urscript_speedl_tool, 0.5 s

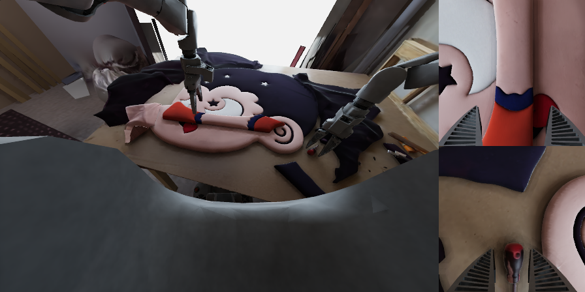R 476 524 362, -20 97 -16, -61 1 79, 55. L -122 432 602, -1 100 0, -19 0 -98, 108. Base. Head 0 54. Camera 557, 0 80 60, 100 0 0

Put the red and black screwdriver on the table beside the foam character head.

speedl(in_tool([0.001, 0.003, 0.018, 0.00, 0.00, -0.01]), a=5) # right
rq_move(136) # right
speedl(in_tool([0.000, 0.000, 0.000, 0.00, 0.00, 0.00]), a=5) # left
rq_move(25) # left
set_base([0.000, 0.000, 0.000])
set_head([0.00, 0.00])
